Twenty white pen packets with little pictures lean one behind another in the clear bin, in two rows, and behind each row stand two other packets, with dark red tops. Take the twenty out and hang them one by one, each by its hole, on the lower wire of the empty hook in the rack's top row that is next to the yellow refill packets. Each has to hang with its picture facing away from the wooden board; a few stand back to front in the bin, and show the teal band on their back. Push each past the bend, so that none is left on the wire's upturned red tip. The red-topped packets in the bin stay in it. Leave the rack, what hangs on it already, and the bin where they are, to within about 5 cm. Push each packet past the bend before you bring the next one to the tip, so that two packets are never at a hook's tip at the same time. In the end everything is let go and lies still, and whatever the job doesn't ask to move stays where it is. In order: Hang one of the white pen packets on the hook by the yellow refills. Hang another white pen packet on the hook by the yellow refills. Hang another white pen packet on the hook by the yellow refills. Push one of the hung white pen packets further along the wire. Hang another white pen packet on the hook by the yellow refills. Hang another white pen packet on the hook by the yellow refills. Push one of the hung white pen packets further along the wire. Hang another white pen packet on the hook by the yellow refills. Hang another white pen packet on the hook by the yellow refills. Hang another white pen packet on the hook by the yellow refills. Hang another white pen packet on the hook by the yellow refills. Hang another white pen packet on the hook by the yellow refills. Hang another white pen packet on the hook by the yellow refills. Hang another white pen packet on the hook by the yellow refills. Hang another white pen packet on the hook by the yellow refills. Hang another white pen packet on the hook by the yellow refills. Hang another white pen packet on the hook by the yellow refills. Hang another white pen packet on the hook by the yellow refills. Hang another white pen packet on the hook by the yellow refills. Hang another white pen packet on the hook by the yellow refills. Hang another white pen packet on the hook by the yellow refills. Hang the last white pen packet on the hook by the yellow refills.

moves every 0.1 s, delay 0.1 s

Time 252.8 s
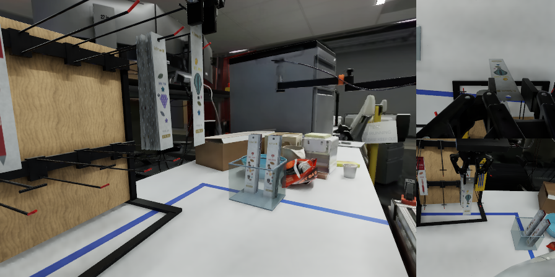C508 R498472330500600500453500412033e614394300

R482499507
R481499507
R482499507
R484499506
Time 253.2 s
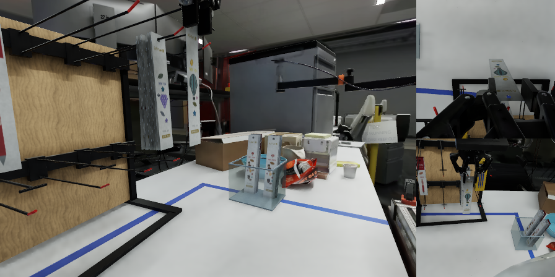C508 R496472331500600500453500412033e612394301

R486498506
R487498505
R488498505
R490499504
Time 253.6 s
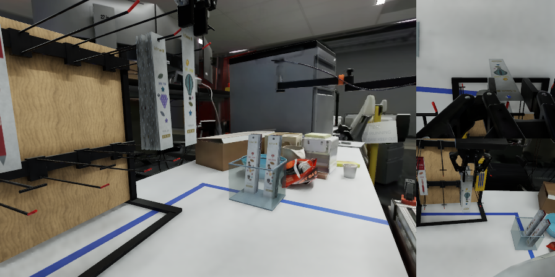C508 R494472331500600500453500412033e610393302

R493500504
R497500503
R499500502
hold
